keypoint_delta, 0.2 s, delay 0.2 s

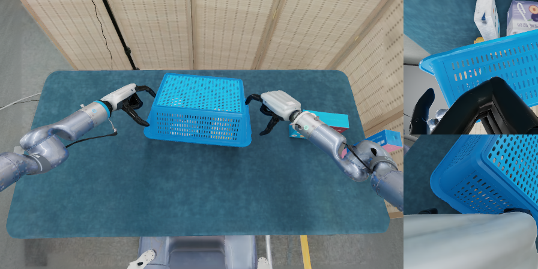R 175 626 312, -60 79 -15, -37 -11 92, 100, tips -12 71 137, -19 158 139, -24 80 87, -36 83 68, -53 81 63. L -161 612 333, 83 54 -16, 10 13 99, 101, tips 5 65 139, 17 156 141, 23 76 89, 35 81 71, 51 82 61. Camera 840, 1 93 38, 100 -1 0

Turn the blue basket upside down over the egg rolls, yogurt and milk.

R491498499497503501491490508t500500500i500500500 L510500498507491505501499496t500500500i500499500
